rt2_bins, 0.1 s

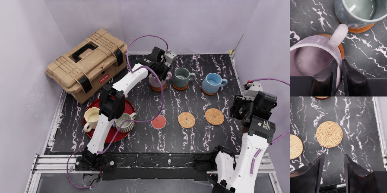R 191 -368 226, 75 -16 -64, -21 -98 0, 35. L 464 -63 111, 39 -54 -75, -73 -68 10, 7. Camera -172 28 947, 52 2 -86, 0 -100 -2

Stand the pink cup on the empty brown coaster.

0 128 128 128 128 128 128 159 128 129 128 128 128 128 255
